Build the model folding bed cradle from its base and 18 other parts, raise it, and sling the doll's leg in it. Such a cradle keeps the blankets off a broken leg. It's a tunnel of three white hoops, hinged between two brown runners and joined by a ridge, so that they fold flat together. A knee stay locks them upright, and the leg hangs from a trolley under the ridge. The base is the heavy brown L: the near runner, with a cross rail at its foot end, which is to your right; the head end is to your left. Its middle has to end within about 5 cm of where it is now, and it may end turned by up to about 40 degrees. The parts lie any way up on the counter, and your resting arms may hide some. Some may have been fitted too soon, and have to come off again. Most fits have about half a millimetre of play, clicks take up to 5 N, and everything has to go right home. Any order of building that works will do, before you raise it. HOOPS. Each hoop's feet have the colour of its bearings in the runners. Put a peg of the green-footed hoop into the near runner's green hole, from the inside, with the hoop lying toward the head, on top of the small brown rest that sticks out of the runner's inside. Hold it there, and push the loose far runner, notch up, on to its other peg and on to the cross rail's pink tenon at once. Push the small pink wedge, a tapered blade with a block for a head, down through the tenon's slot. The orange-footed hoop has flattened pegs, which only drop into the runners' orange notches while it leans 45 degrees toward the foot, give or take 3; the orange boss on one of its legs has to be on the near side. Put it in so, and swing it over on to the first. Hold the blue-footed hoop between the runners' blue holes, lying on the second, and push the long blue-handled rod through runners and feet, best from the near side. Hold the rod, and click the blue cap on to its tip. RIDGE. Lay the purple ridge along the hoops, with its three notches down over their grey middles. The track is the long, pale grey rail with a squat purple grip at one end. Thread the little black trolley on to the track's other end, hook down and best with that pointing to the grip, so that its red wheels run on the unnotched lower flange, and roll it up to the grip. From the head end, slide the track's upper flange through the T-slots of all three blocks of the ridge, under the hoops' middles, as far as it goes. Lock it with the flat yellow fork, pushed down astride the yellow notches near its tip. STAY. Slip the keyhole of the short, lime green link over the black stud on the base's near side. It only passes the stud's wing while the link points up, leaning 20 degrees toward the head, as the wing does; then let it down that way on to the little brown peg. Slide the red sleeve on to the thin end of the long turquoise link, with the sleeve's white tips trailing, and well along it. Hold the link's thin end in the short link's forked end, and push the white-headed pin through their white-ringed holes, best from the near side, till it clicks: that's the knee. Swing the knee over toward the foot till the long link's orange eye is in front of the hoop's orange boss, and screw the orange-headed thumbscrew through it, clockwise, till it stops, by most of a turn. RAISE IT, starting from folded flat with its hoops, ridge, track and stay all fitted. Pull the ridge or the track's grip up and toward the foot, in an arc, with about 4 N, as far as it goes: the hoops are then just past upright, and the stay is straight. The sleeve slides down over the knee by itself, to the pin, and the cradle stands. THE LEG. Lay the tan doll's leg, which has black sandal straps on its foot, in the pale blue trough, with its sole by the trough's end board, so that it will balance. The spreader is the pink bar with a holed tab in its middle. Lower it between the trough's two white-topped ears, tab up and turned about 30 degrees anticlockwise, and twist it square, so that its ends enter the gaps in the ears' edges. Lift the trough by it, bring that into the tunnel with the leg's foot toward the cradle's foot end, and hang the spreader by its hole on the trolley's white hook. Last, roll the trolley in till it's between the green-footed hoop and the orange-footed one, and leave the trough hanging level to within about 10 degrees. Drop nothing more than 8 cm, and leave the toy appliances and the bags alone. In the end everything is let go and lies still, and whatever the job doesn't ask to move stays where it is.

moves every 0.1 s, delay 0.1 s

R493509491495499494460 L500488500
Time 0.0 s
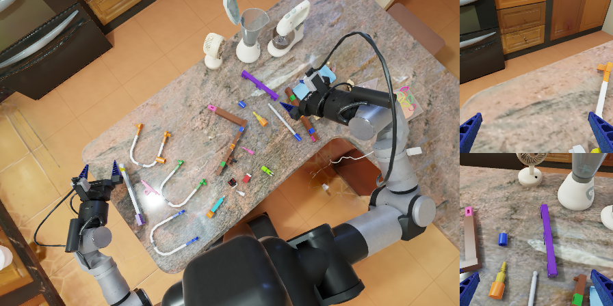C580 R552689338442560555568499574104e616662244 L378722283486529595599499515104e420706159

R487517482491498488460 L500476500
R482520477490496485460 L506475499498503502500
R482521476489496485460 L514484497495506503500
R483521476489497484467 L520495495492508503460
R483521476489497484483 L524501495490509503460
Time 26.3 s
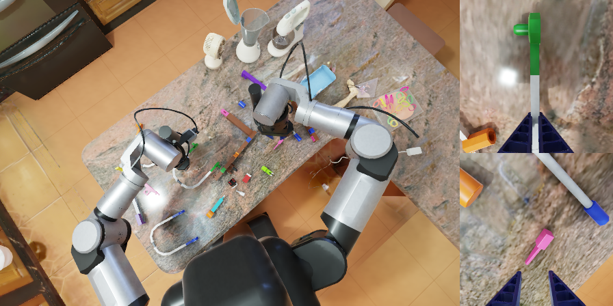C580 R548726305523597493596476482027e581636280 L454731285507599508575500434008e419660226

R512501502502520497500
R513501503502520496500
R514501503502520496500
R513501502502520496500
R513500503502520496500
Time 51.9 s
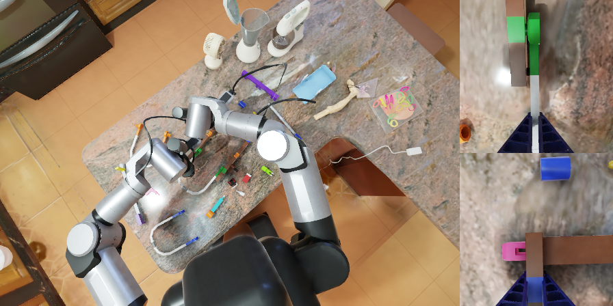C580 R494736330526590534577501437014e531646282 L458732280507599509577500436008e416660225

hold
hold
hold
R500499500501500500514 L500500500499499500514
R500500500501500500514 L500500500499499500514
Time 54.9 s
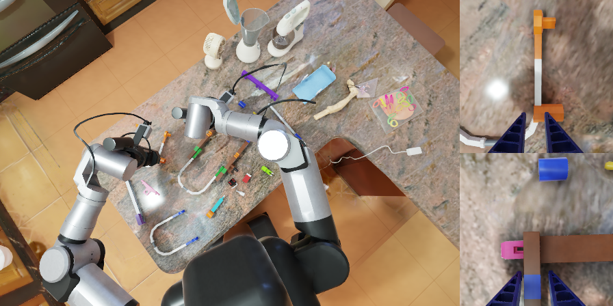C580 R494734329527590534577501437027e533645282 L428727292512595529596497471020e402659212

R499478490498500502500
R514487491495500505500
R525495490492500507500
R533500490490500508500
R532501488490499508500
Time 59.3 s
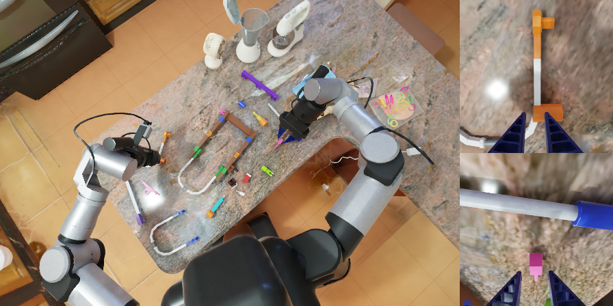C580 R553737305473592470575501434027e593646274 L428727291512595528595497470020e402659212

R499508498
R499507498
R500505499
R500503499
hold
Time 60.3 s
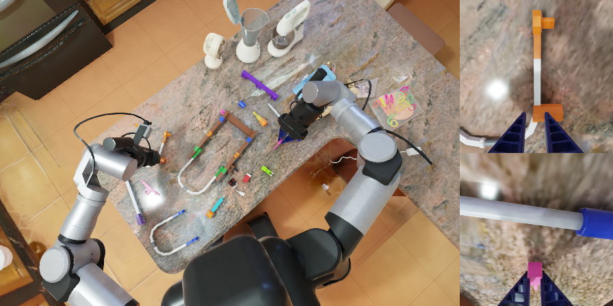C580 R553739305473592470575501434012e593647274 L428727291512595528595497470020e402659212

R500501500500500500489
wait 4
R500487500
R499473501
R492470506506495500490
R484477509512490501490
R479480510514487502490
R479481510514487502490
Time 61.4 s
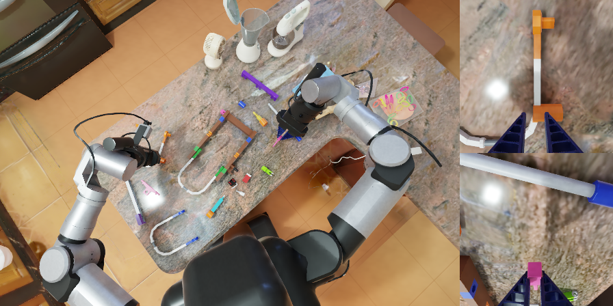C580 R549730307475594477581507441012e595641273 L428727291512595528595497470020e402659212

R477484511515486502490
R478487511515486502490
R477489511515486502490
R478490511515486502490
R478490510515486502490
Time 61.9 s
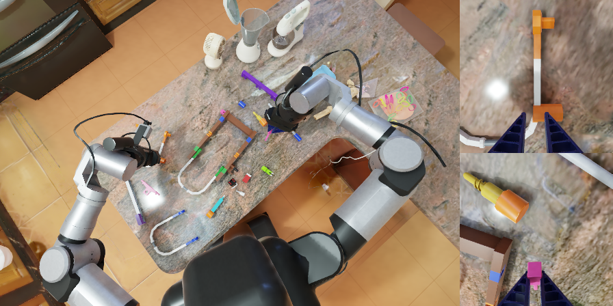C580 R539724313476597497592522466012e596636271 L428727291512595528595497470020e402659212

R479490511515486501490
R478490511515486501490
R477491510515486502490
R478491510515486502490
R479491510515487502490
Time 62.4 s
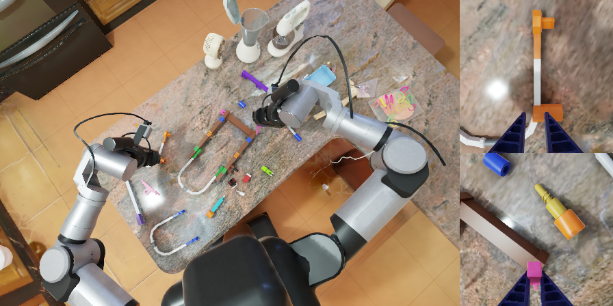C580 R528721318472595517596529497012e596635271 L428727291512595528595497470020e402659212

R478491511515487502490
R478492510515486502490
R478493510515486501490e500506501
R478495508514487501490e500508502
R478495508514487502490
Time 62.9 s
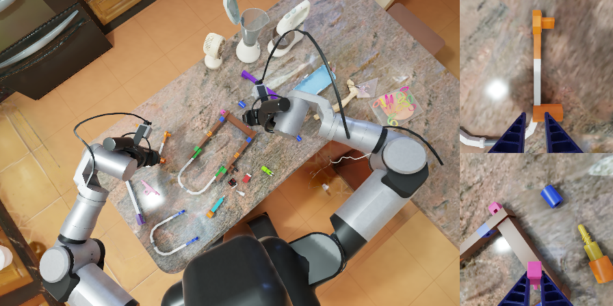C580 R518718325464587534592527527012e596635271 L428727291512595528595497470020e402659212

R479495509514486502490
R479495509514486501490
R479496509514487501490
R479497508514487501490
R480499508515486501490
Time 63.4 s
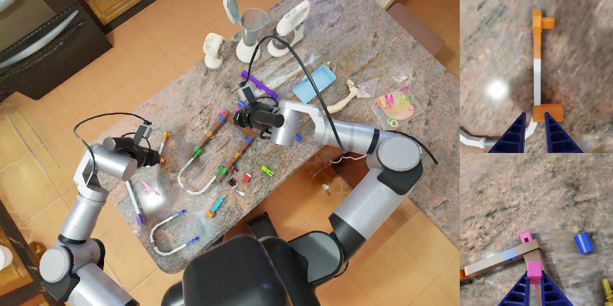C580 R506715330452575546581518555012e595638272 L428727291512595528595497470020e402659212

R480502508514486501490
R481504508513488501490
R489503506508494501490
R492504504506495501490
R490502507508493501490
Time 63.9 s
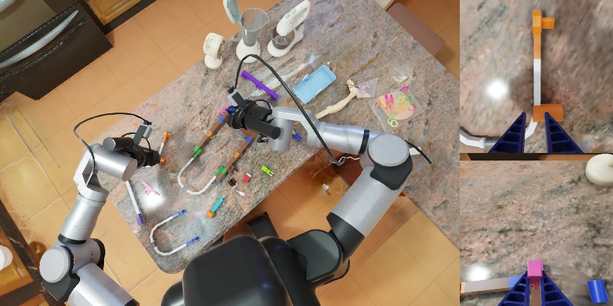C580 R497716334441563550567505574012e593643274 L428727291512595528595497470020e402659212

R490502506507494501490
R496501504504497500490
R498503502
R499504503
R499505502501499500490
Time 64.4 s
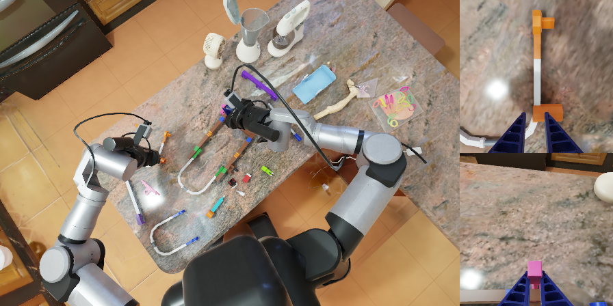C580 R494718335437560550563500578012e592646275 L428727291512595528595497470020e402659212

R499505502
R500506502
R500505502501500501490
R500502502e502507499
hold
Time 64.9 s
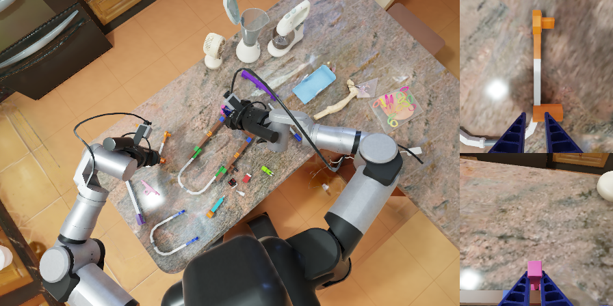C580 R494721336436558550561499579012e592649275 L428727291512595528595497470020e402659212

R500498502
hold
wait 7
R501501500499501502490
R501501501498502505490
R502502500499502504490
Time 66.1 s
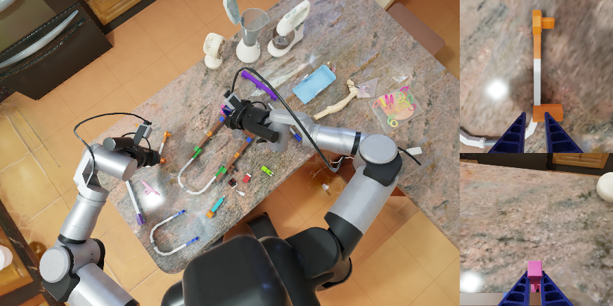C580 R494720336435557551562501578012e592650274 L428727291512595528595497470020e402659212

R502502500
R500501498
hold
R500501498
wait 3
R500502500
R500503499499499500490
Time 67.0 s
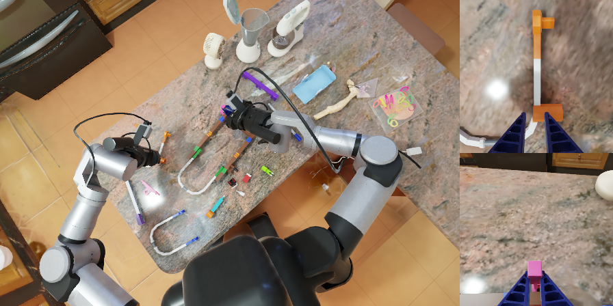C580 R494721336435556551563503577012e593651274 L428727291512595528595497470020e402659212

hold
hold
R501499502
hold
hold
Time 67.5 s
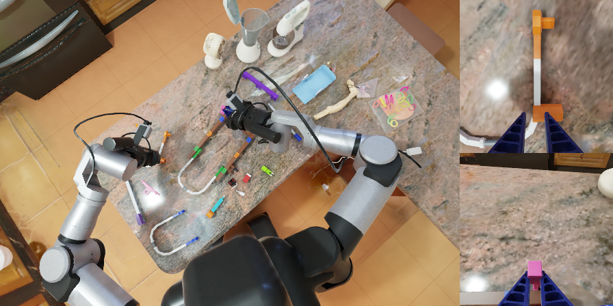C580 R494721336434556550563504578012e593651274 L428727291512595528595497470020e402659212

hold
hold
hold
R500501500
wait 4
R500502500
R500504500
R500505500
R500505500
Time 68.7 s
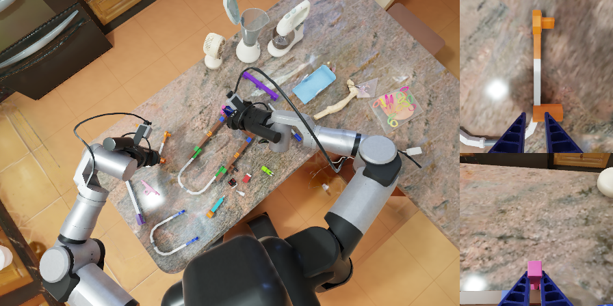C580 R494723336434556550563504578012e593652274 L428727291512595528595497470020e402659212

R500504500
R500505500
R500505500
R500505500
R500505500
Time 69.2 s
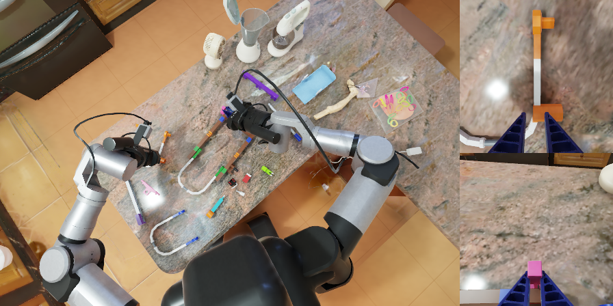C580 R494725336434556550563504578012e593653274 L428727291512595528595497470020e402659212

R500505499
R500505499
R500506499
R499506498
R499506498
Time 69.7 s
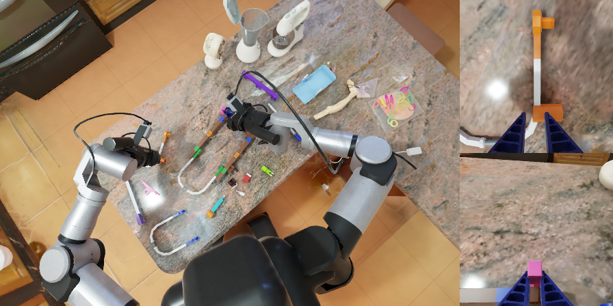C580 R495727336434556551563503578012e593655274 L428727291512595528595497470020e402659212

R500506498
R500506498
R500507498
R500507498
R500505498
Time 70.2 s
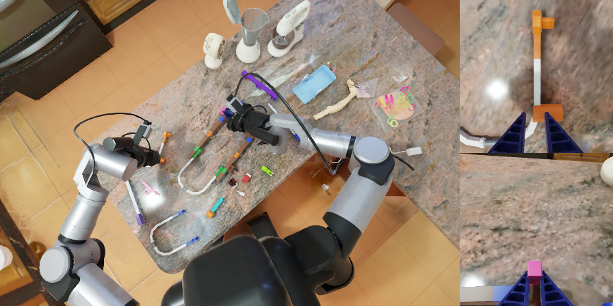C580 R495729336434556551563503578012e592657274 L428727291512595528595497470020e402659212

R500503498
R500502498
R500502498
R500502498
R500502498
R500502498
R500502498
R499501499
R499500500
R499500500499500500514
R499500500500500500514
R499499500500500500512
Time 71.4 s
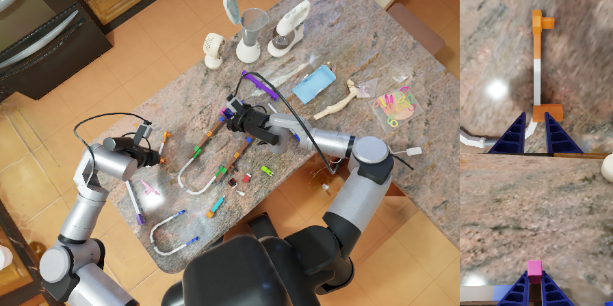C580 R494730336434556550563504578018e592657274 L428727291512595528595497470020e402659212

hold
R500498501
R500498501
hold
hold
hold
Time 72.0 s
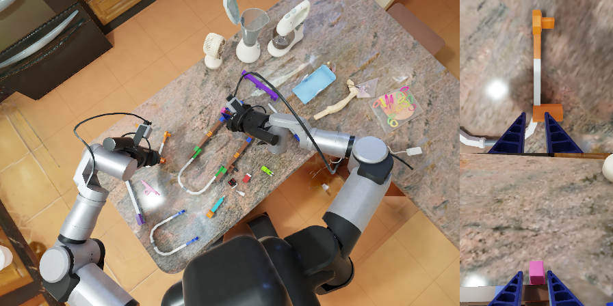C580 R494729336434556550563505578025e592657274 L428727291512595528595497470020e402659212

hold
hold
R500500500500500500475
R500500500500500500475
R500500500500500500488
R500500500500500500489
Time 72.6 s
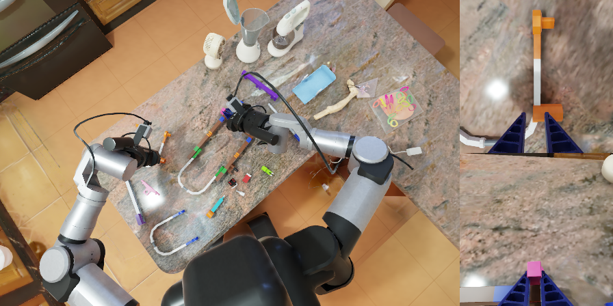C580 R494729336434556550563504578012e592657274 L428727291512595528595497470020e402659212

R500500500500500500489
R500500500500500500489
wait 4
R500501500
R500502500
R500503500
R500503500
R500504500
R500505500
R500500500
hold
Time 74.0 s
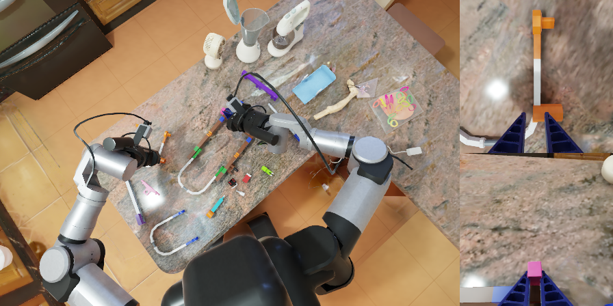C580 R494730337434556550563504578012e592657274 L428727291512595528595497470020e402659212

hold
hold
hold
R500501500501500500515
R500501500501500500515
R500501500500500500512
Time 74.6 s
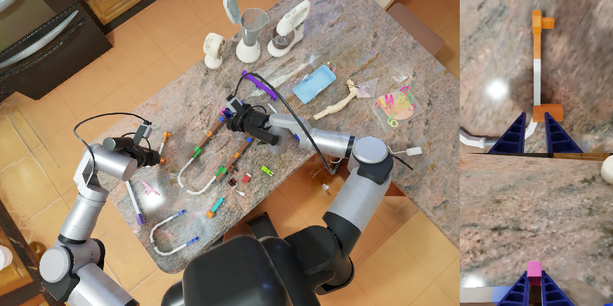C580 R494730337434556551563503578019e592657274 L428727291512595528595497470020e402659212

hold
hold
hold
hold
hold
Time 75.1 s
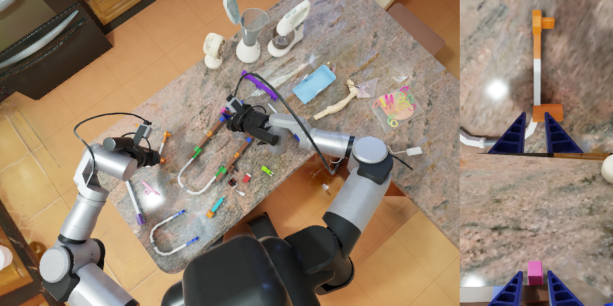C580 R494730337434556551563504578025e592657274 L428727291512595528595497470020e402659211

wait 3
R506495495 L500501500503500499500
R510491492 L500501499506500498500
R511490491 L498501498506499498500
R509492492 L499500498505500499500
R508494494 L500499499504500499500
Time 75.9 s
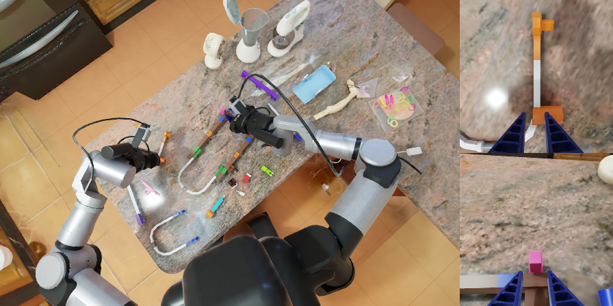C580 R497727334434556551563504578025e596654272 L428728291514593535596497471020e399661207

R507495495 L500499499503500499500
R506496496 L499500500503500499500
R505496496 L499500500
R504497497 L499500499502500500500
R502498498 L499499498509500498500
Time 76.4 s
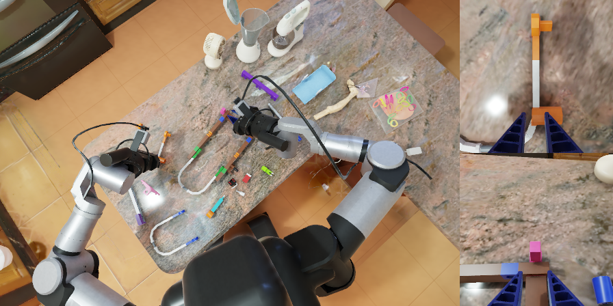C580 R500724332434556551563504578025e598652270 L428728291515591539595497470020e397662203

L498500496515499496500
L499502495509500497500
L502502496
L501498501
hold
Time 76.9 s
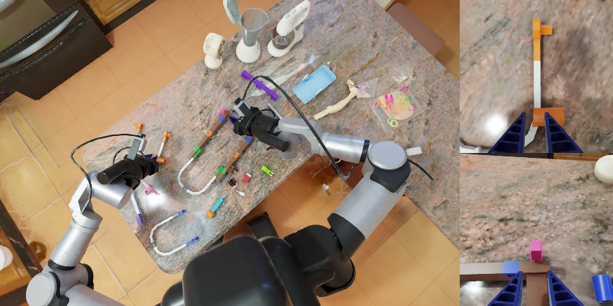C580 R501724331434556551563504578025e599651270 L428728290518584550595497470020e393664195

hold
L503508504
L505515507502500500500
L504519506
L502516504
L501512504
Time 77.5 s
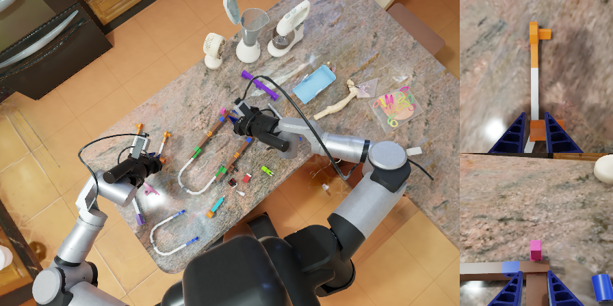C580 R501724331434556551563504578025e599651270 L429733292519583552595498470020e395666196

L501510503
L501509503
L501509503
L500509502
L500509502
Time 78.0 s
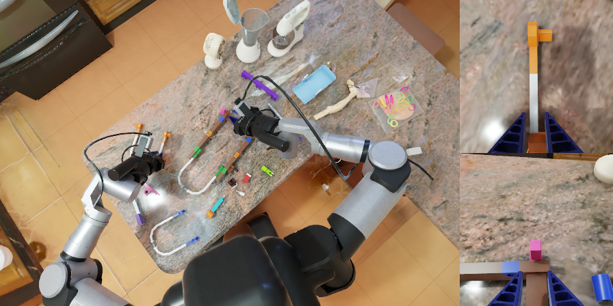C580 R501724331434556551563504578025e599651270 L430737294519583552595498470020e396669198

L500507502
L500504501
L499502500
L499501499500500500480
L499501499500500500480
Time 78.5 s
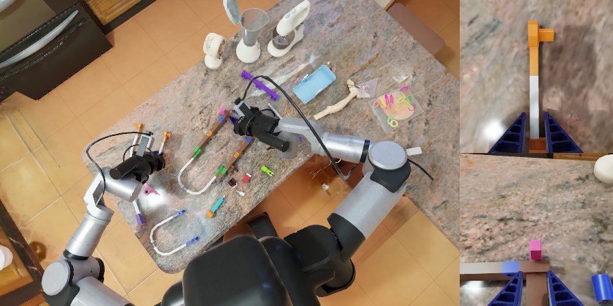C580 R501724331434556551563504578025e599650270 L430739295519583552595497470009e397669199

L499501499500500500492
L499501499500500500493
L500501499500500500493
L500501499500500500493
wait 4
R498489490493502502496 L500488499
R496478479486504504500 L500474499
R492469474484504504500 L506465503497495496493
R492469472483504504500 L511465505494491493493
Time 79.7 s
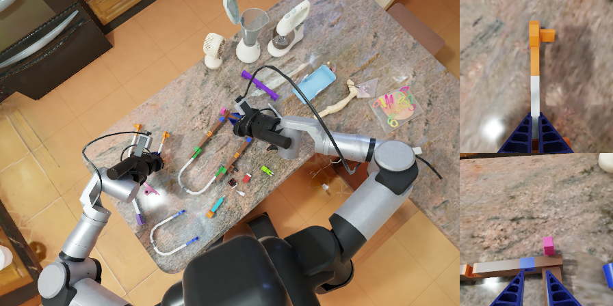C580 R500719326435560545566517573022e599645269 L430733294519584551596496472008e396667199

R492468473484504504500 L514467506492489492493
R493469474484504504500 L514468506491488492493
R493470474484504505500 L515471505491487491493
R493468475485504505500 L515474505491487491493
R493470475485504504500 L514480505491488491493
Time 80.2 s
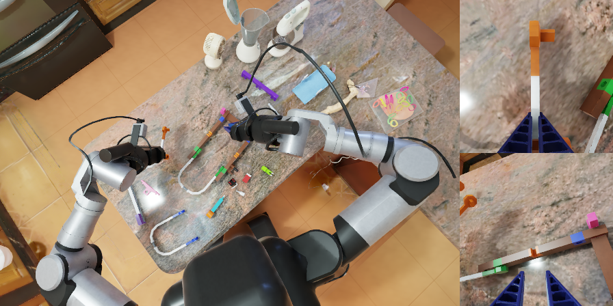C580 R497704311433567531570543557022e601634267 L437720295522589540597478495008e400661208

R493470476485504504500 L514483505491489491493
R495480485491502503500 L508489503494492494493
R495480485491502503500 L509489504495492494493
R495477478486503503500 L512489503492490493493
R495479485491503503500 L510490503495493494493
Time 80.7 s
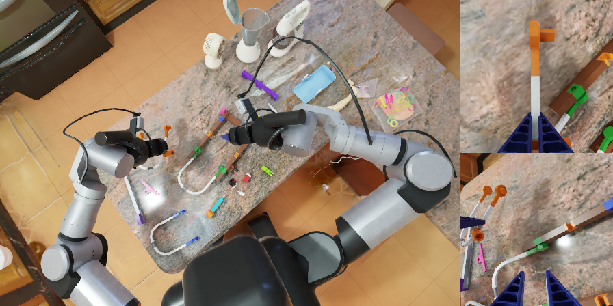C580 R495692300430570518570559540022e602629264 L443714296527591531593467517008e404658215

R495480486491503503500 L509490503495492494493
R494476478486504504500 L511489502492489493493
R495479485490503503500 L511490503494493494493
R496479485490503503500 L510489504494492494493
R495475479486504504500 L513488503492489492493
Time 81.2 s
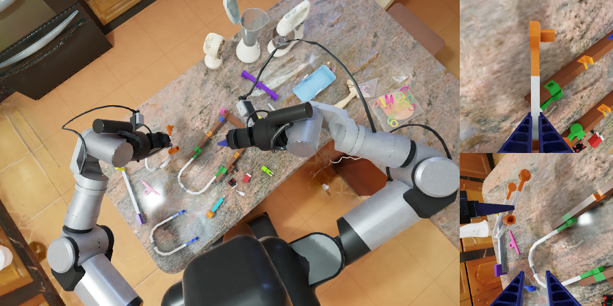C580 R492681290427568507568570520022e603627262 L448710296533591523584460537008e410656220

R496481488492502503500 L511489503495493494493
R498493498 L509491502494492494493
L513489502491489492493
L516486504491487490493
L515487504491487490493
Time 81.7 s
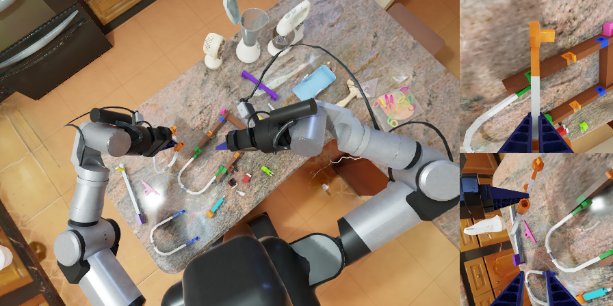C580 R491677286426567503567573514022e603626261 L455705297542589517569457558008e414654224

L515489503490487490493
L516490503490487490493
L516490503490488491493
L516490503490488491493
L516489503490487490493
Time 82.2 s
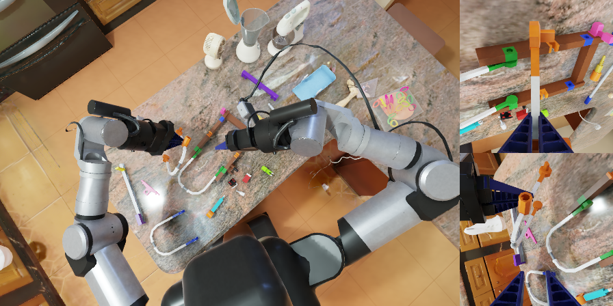C580 R491677287426567504567573514022e603626262 L462701298553584512545460580008e419653228

L515490503490487490493
L516491503490488490493
L516490502490488490493
L516490502490487490493
L516492503491487490493
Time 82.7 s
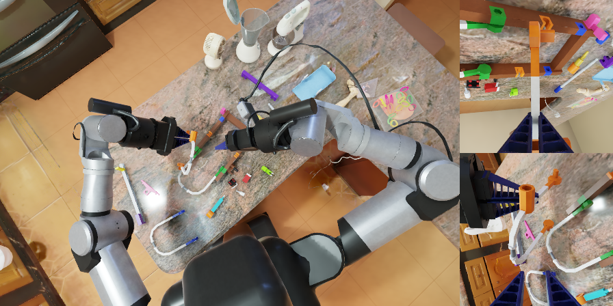C580 R491677287426567503567573514022e603626262 L469698299563577510521471593008e422654229

L517495502491488490493
L517498502491488490493
L515502502491489491493
L513504501493491493493
L511504501494493494493
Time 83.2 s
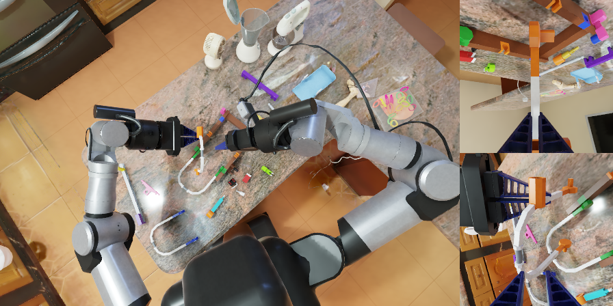C580 R491677287426567503567573514022e603626262 L477698300572568513494488599008e420660227

L507501500497497496493
L506500501498497496493
L506500502497495496493
L507501501496495496493
L507500501497496496493
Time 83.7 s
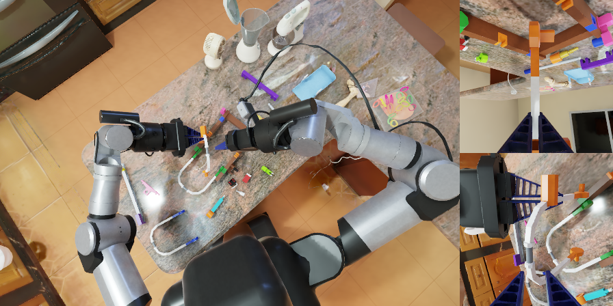C580 R491677287426567503567573514022e603626262 L479700300575565514486494599008e420663226

L506501501497496496493
L506500500498497497493
L504498500
L502497500
L501497501
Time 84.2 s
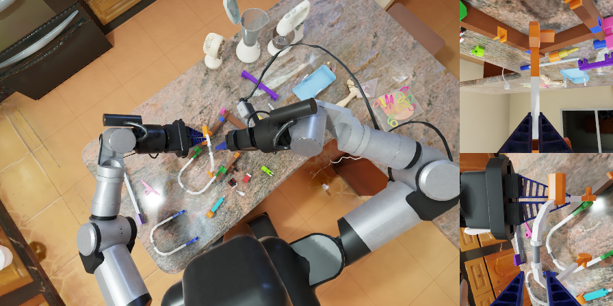C580 R491677287426567503567573514022e603626262 L481701301577562516481499598008e419666225

L501497501
L501497501
L501498501
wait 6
R495505500
R490510500
R489511499
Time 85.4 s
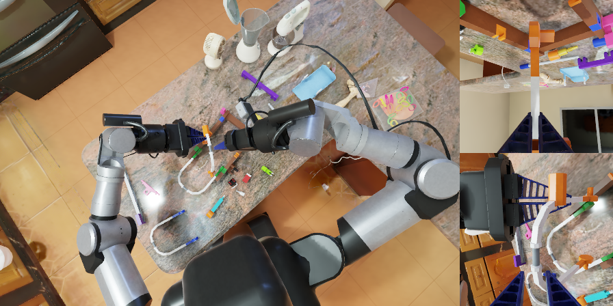C580 R490678287426567504566573514022e602626263 L482701301577562516481499598008e419665225

R493508499500501500500
R494506499
R495506499
R495506499
R496505499
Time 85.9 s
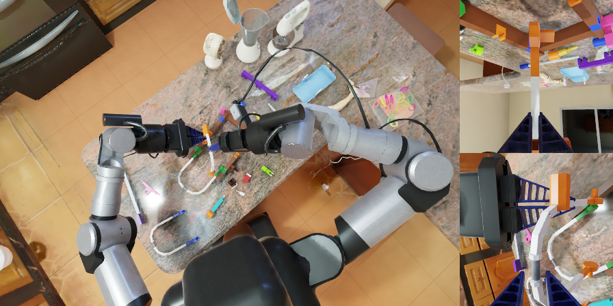C580 R486681287425567504566573514022e600628266 L482701301577562516481499598008e419665225

R495505500
R495505500
R497504500
R499502500
hold
